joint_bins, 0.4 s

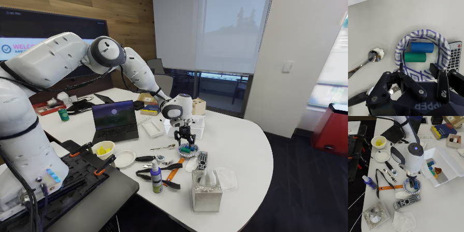R joints -6 62 -22 -91 31 146 130, 588 -303 65, -1 -4 -100, 8 -100 4, 69. Camera -55 -627 654, 75 47 -46, 52 -85 -2

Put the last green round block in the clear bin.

127 133 129 132 129 129 128 202
